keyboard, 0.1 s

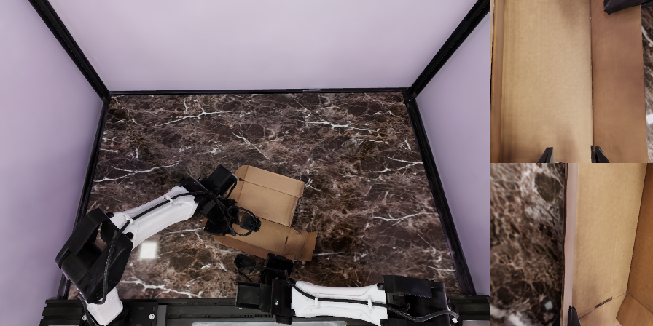R 77 883 106, 1 79 62, 26 -60 76, 4. L -36 866 190, 43 88 -20, -31 -6 -95, 26. Camera 908, -1 91 42, 100 1 0

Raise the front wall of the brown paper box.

R> r1 k3 j1 x2 L> a2 r2 w8 k3 q7 l2 z26
